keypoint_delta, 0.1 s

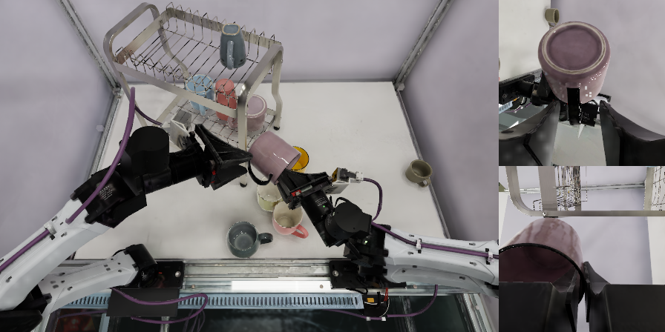R 54 566 311, -44 -8 89, -11 99 3, 5. L -26 494 292, 81 29 51, 27 -96 11, 44. Camera 848, -2 87 50, 100 2 0

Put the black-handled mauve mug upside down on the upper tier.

R500500500500505500501495500 L511510502498494504497503504
